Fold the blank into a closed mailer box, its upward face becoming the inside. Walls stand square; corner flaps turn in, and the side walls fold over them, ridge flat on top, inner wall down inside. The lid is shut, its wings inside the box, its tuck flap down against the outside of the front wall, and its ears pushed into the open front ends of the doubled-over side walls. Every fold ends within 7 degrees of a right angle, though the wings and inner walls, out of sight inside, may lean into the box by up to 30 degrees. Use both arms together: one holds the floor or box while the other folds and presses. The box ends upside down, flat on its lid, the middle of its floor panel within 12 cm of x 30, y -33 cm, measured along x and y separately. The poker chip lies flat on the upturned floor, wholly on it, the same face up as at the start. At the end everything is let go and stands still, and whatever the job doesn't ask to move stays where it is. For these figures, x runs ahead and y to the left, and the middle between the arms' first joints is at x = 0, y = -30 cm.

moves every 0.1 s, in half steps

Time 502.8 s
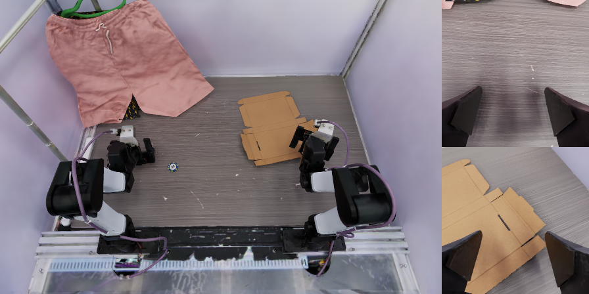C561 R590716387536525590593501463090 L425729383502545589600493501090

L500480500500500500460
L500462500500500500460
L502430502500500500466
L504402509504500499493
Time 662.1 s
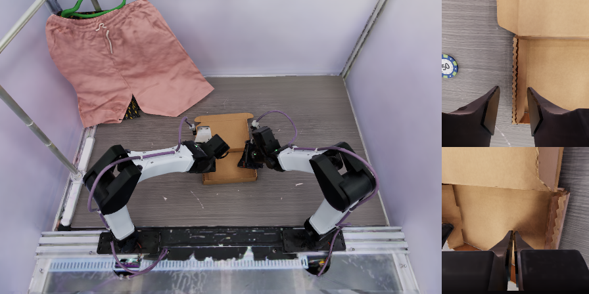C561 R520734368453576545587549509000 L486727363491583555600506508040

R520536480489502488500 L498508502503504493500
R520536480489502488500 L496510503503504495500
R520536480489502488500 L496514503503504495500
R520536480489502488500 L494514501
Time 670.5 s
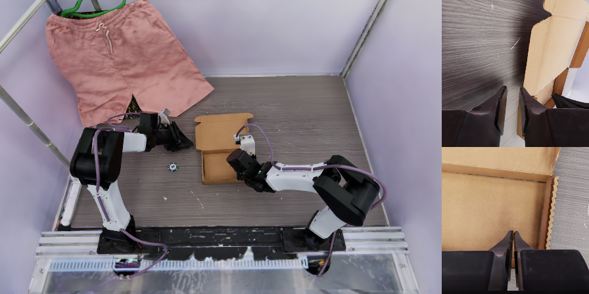C561 R523729364488567574598497518000 L473729389566561544566425506020

R498492502
R498494502
R496494503
R496494501
R496496501
R496496501
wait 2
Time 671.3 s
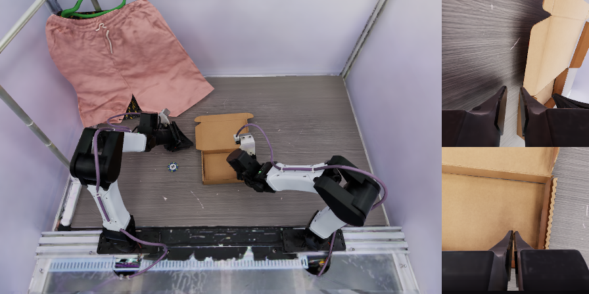C561 R523729364488566574598497518000 L473729389565561544566425506020

hold
hold
hold
hold
hold
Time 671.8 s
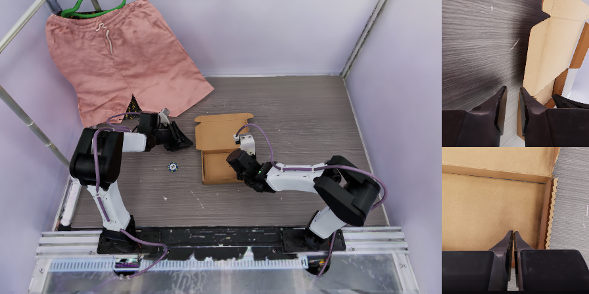C561 R523729364488566574598497518000 L473728389565561545566425506020

R496506501500500502540 L500502500498500500480
R494514501500498502540 L500500498498500500480
R492522500500498500537 L508510500499500496488
R490530500498498500507 L517520503500500490500
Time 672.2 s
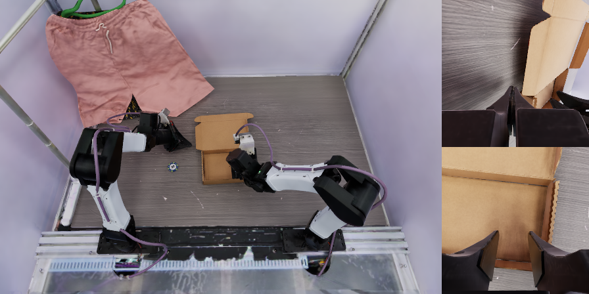C561 R522728364487565575598498519042 L473728389565561545566425506000

R495538497 L527520505500500490500
R500540498 L536524505498500490500
R502538498 L537514501496500493500
R503542495 L535502499496500493500
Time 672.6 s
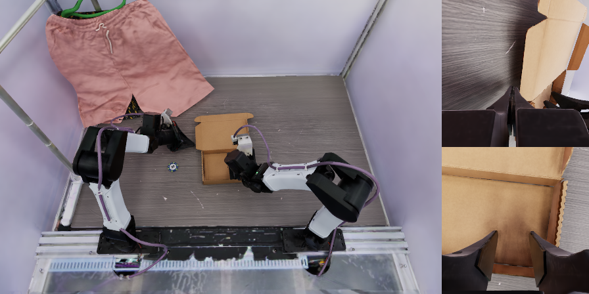C561 R520731365486565575598499519044 L476729389567559545564423505000

R507540493 L523490502497498494500
R510538490 L515480505
R512532489 L518472507498498500500
R514530487 L522464506499500504500
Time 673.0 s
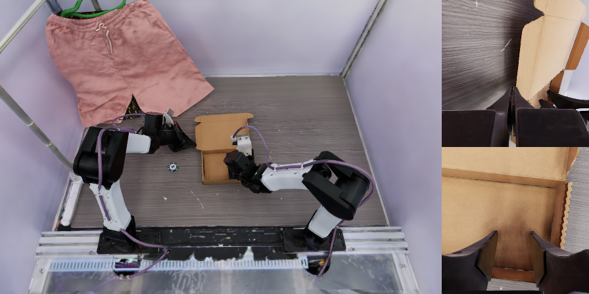C561 R520732366486564575598500519044 L478728389567560545564423507000

R514530487495500497500 L522464510
R516532487495500495500 L521464514501500506500
R514528487495500495500 L519470515500498508500
R514528487493498495500 L521474512500498510500
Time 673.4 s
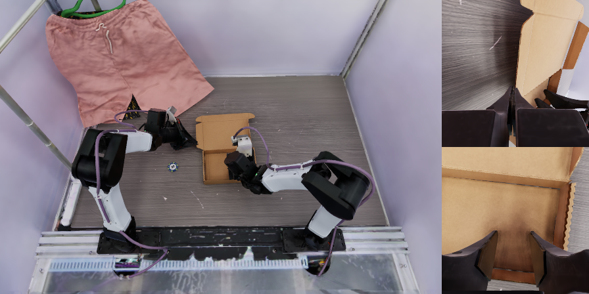C561 R520732366486563576598500518044 L480725389564563544567426507000

R514528487493498493500 L523472512500498512500
R514528487493498493500 L521474514501498514500
R513528485493498493500 L517476515501498514500
R513528485493498493500 L515480515501500514500
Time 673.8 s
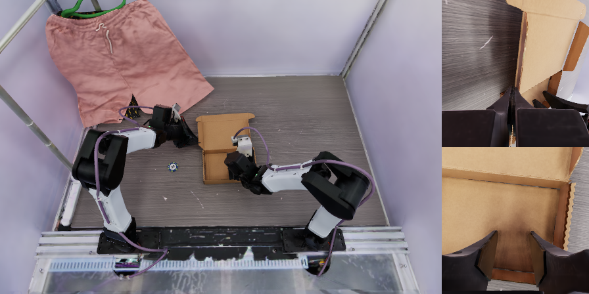C561 R520732366486563577598500518044 L482723389560567543572431508000

R513528485491498494500 L513482512501500514500
R513528485491498494500 L510484510502500510500
R513528485491498494500 L508486511504500507500
R513528485491498494500 L506486511
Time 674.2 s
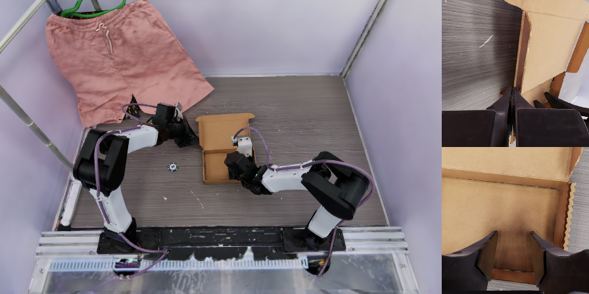C561 R520732366486563577598500518044 L483723389556571542575435510000

R513528485491498494500 L507484513
R513528485491498494500 L509482515506502501500
R513528485491498494500 L511480514506502499500
R513528485491498494500 L511482514506502499500
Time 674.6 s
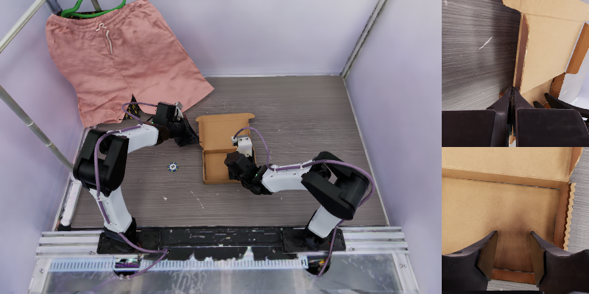C561 R520732366486563577598500518044 L483722390556571543575435509000

R513528485491498494500 L508488509
R513528485491498494500 L503496504
R513528485491498494500
R513528485491498494500
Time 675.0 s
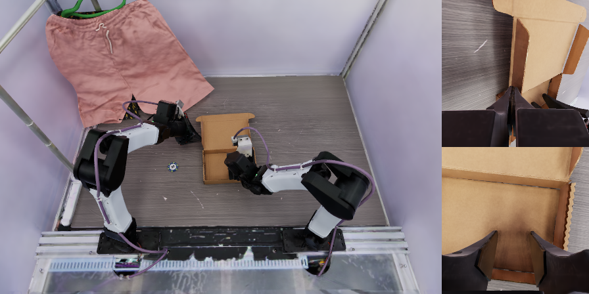C561 R520732366486563577598500518044 L484721391556570544575435508000

R513528485491498494500
R513526485491498494500 L506500501
R513528485491498494500 L513498502
R513528485491498494500 L516498501500502500500
R513528485491498494500 L516500501
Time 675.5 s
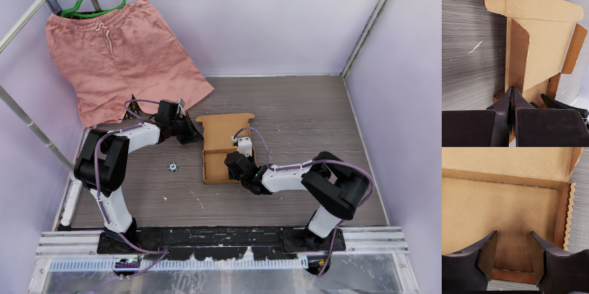C561 R520732366486563577598500518044 L486720391557570544575435506000

R513526485491498494500 L510504500
R513528485491498494500 L504508499
R513528485491498494500 L500512498
R513528485491498494500 L500512498
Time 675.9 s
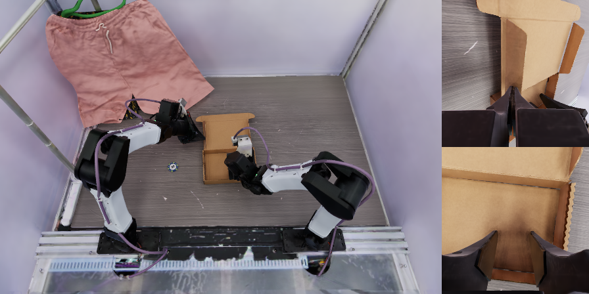C561 R520732366486563577598500518044 L486720391557569544575435505000

R513528485491498494500 L500510500
R513528485491498494500 L500510500
R513528485491498494500 L500510498
R513528485491498494500 L500510498
R513528485491498494500 L500510498
R513528485491498494500 L500510498
R513528485491498494500 L500510498
R513528485491498494500 L500510498
R513526485491498494500 L500506500
R513528485491498494500
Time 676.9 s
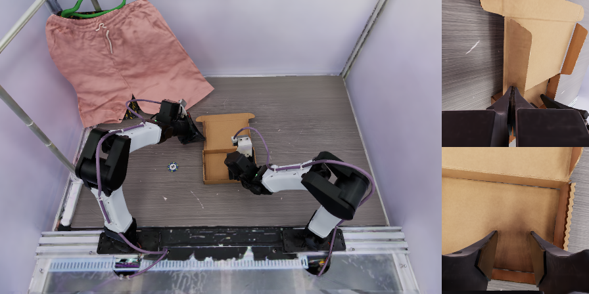C561 R520732366486563577598500518044 L486721391557570543576435507000

R513528485491498494500
R513528485491498494500
R513528485491498494500
R515530485491498494500 L484502499502500498500
R517532484491498494500 L467504498501500496500
R519534484491500494500 L456512505500500490500
R521538484491500494500 L453520507502502487500
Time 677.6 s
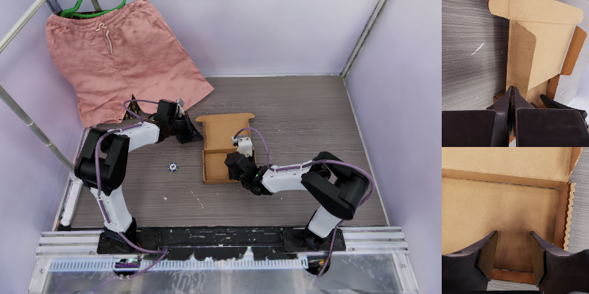C561 R520732366485562577598501518044 L483721392557569544574433509000

R521538482490498492500 L460536524502506481500
R521538482488498492500 L477552537502510479500
R518538480488498490500 L498556539502512477500
R518538480486498491500 L513538544504512479500
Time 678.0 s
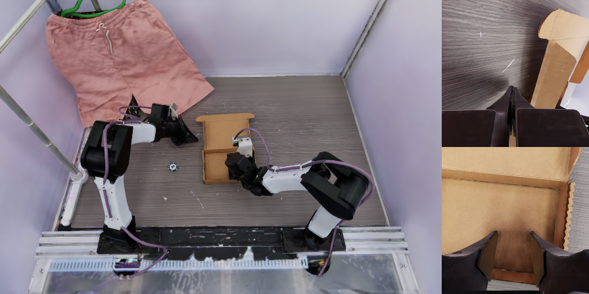C561 R520732366485561578598501518044 L479731396562567541569429513000

R520538480486498491500 L534502546512512479500
R520538480486498491500 L543490542513510483500
R520538480486498491500 L547490523508508488500
R518538480486498491500 L549488513506506491500
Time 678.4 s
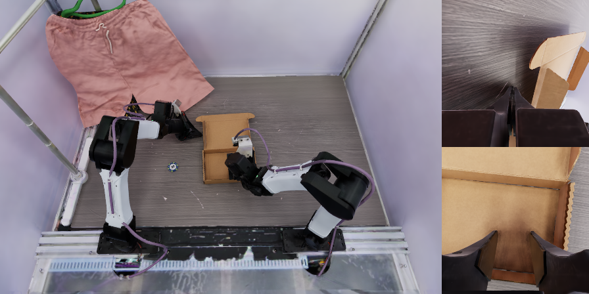C561 R520732366485561578598501518044 L483732403567562542565424508000

R520538480486498491500 L542470504505504493500
R520538480486498491500 L527452505503502495500
R518538480486498491500 L511426504
R518538480486498491500 L502404500
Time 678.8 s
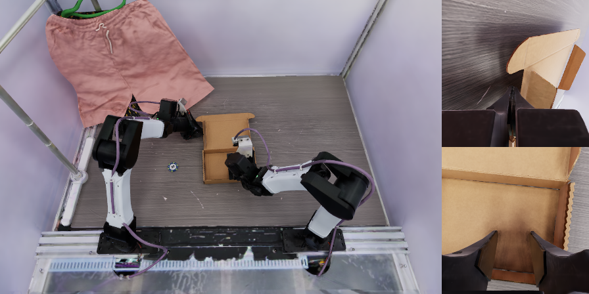C561 R520732366485561578598501518044 L488730402568561540564423509000

R520538480486498491500 L502388479
R520538480486498491500 L504376469507500496500
R518538480486498491500 L509384453507502496500
R520538478486498491500 L509406443506502497500
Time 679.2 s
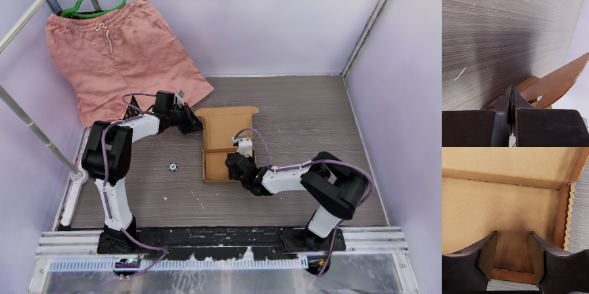C561 R520732366486560578598501518044 L488714400568559543563423506000

R520538478486498491500 L507440442
R518538478484496491500 L502470438
R518538478484496491500 L499484443
R518536478486498491500 L500486447
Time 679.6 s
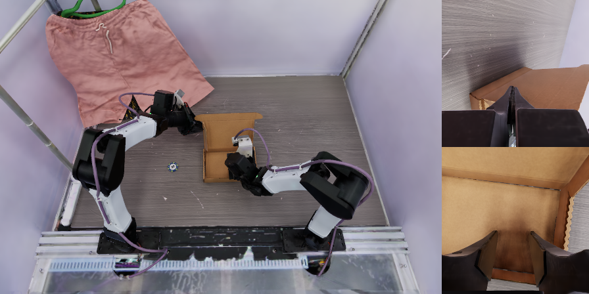C561 R520732367486560579598500517044 L489708394568559542563423506000

R520536478486498491500 L501484451
R520536478486498491500 L500484457
R520536478486498491500 L499488464
R520536478486498491500 L499490465
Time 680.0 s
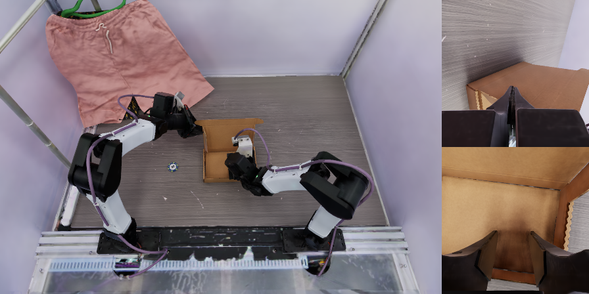C561 R520732367486560579598500517044 L489707390568560542563423506000

R520536478486498491500 L499490464
R520536478486498491500 L499490462
R520536478486498491500 L499490465
R520536478486498491500 L499492472
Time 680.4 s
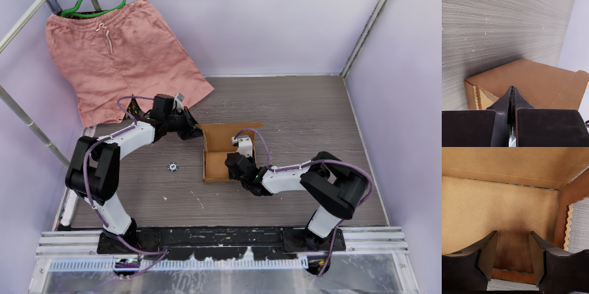C561 R520732367486560579598500517044 L490706388568560542563423506000

R520536478486498491500 L498494478
R520536478486498491500 L496498478
R520536478486498491500 L496498478
R520536478486498491500 L496498478
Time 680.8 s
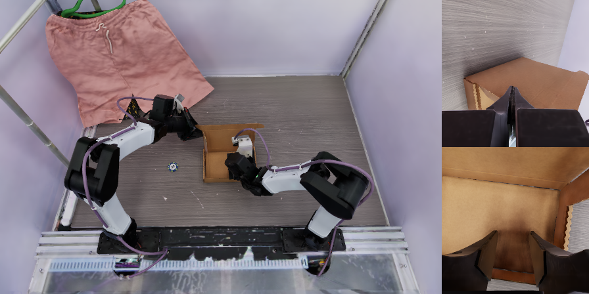C561 R520732367486560579598500517044 L490706387568560542563423507000

R520536478486498491500 L497496484
R520536478486498491500 L498494492
R520536478486498491500
R520536478486498491500
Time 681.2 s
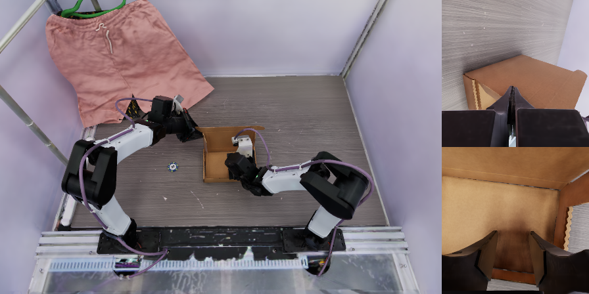C561 R520732367486560579598500517044 L489705385569559542563423506000

R520536478486498491500
R520536478486498491500
R520536478486498491500
R520536478486498491500
R513524485486498491500 L485502507
R508512490486500491500 L468502512500504500500
R505496495486500491500 L438502514
R500478500486502493500 L413502513503504504500
R511452492489502494500 L408500508505502507500
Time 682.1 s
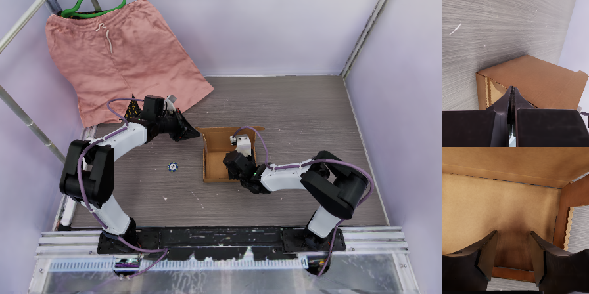C561 R520732366488565575598498518044 L481706387568560542563423508000

R520426488493502497500 L418496496510506510500
R531402490498496502500 L443490479518514519500
R528384499502490508500 L459490469525522526500
R537376513503470506500 L477492456537532542500
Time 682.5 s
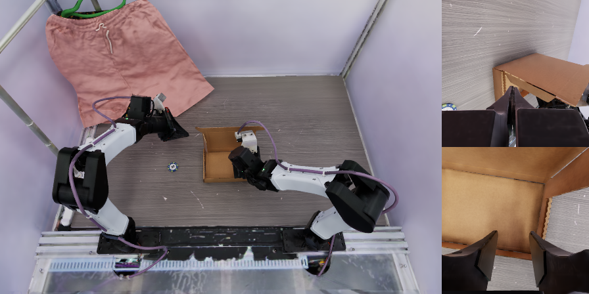C561 R525722363486567573598498520044 L472704385565561544569428499000

R547374521502450502500 L482494451546538556500
R552370524502432500500 L483496446556542568500
R547366521504420499500 L487496443560546578500
R531378512504420499500 L482502449560542578500
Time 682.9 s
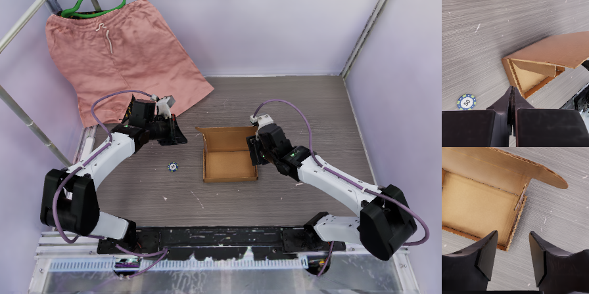C561 R536706369470567568592500540044 L473700375558565548581453465000

R521396502504422499500 L475506458555538575500
R509422492502434500500 L478506470548530566500
R502436489504446501500 L484502479540524557500
R494452491505462503500 L509488486529514545500
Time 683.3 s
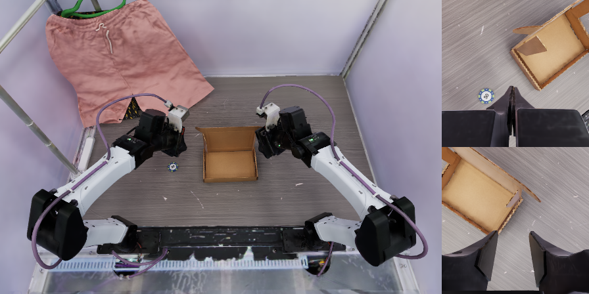C561 R540697369455569557578500562044 L474699367550568554581487443000

R491462494507474503500 L528478488521508535500
R490466500507484505500 L544470493513502524500
R491464506509490504500 L550452506511496514500
R492462510511494504500 L540450519509492506500
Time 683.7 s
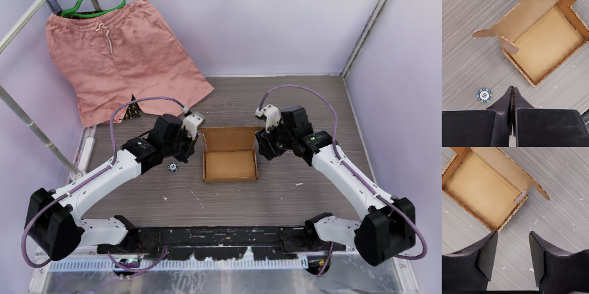C561 R539697368451570552574501568044 L482695362547569555577499436000

R494462511511496504500 L531464520505488505500
R494464511511496504500 L512482518501488504500
R497476507507498505500 L504490520501488504500
R498486502 L502490520500490502500
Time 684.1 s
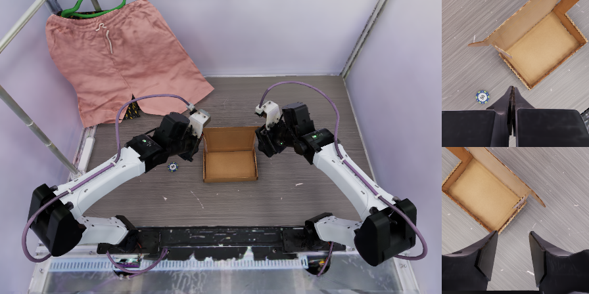C561 R538694369449567554572499569044 L485693362545570556578500437000

R500492500 L502488520502492502500
R500494500 L504488520502494502500
L506486519502494500500
L505488517
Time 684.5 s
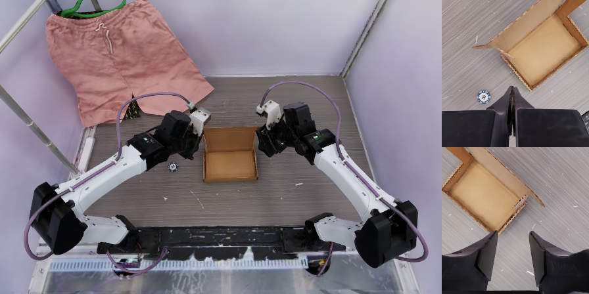C561 R538693369449567554572499569044 L485693364543570557579501439000

L502494510
L499498504
hold
hold
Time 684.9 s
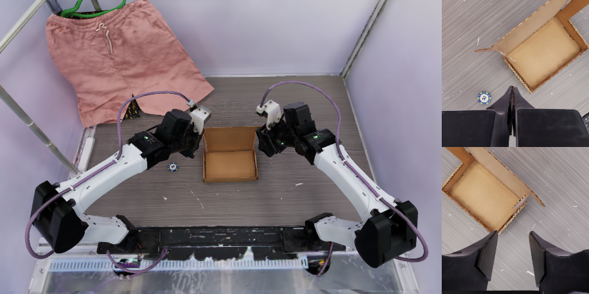C561 R538693369449567554572499569044 L485692364543570558580501440000

hold
R499500504500500500526 L499500504500502500540
R497500507500500500526 L498500509500504500540
R496500509500502500518 L498500511500504500540
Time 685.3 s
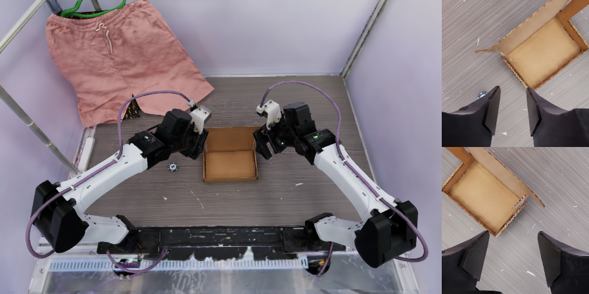C561 R538693369449566554572499569069 L485692365542570558580501440040

R494500511 L498500511502506500532
R493502518 L498498519502512500528
R492504524 L497496527502516500517
R491502538 L499494547502526500500
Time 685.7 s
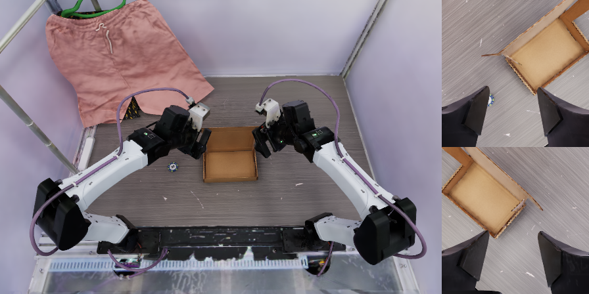C561 R538692371449567554572499569070 L484692368543570557579501439069

R492498553 L501490559502534500500
R492496563 L508490560502540500500
R490494565 L512492551502542500500
R484496552 L534496526502540500500
